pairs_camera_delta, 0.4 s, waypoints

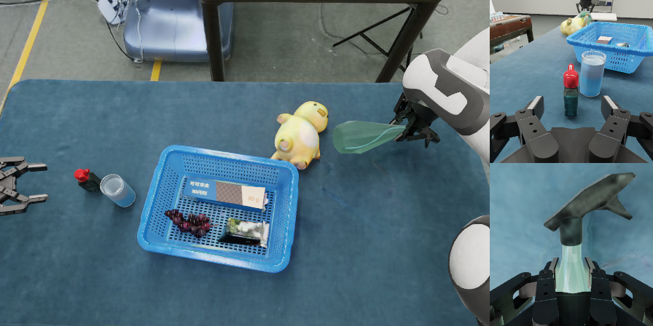R 404 -87 887, -20 42 89, 20 90 -38, 31. L -484 46 803, 90 -9 44, 27 88 -39, 70. Camera 858, -1 -40 -92

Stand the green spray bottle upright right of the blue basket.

R: position x=-40 y=+4 z=-88 rotation rx=+5.5 ry=+22.2 rz=-15.4 grip=-31 | L: grip=+1
